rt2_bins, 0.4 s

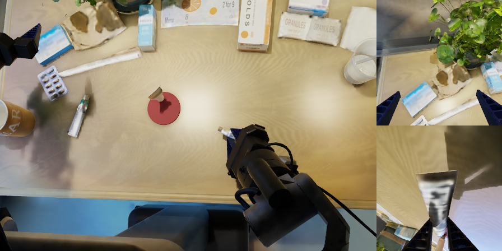R 235 -203 58, 49 24 -84, -83 41 -37, 20. L 436 229 264, 80 -10 -59, -13 -99 -1, 103. Camera 154 -207 846, 13 13 -98, 1 -99 -13

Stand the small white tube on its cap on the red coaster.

0 129 138 129 107 107 178 217 128 128 128 128 128 128 0
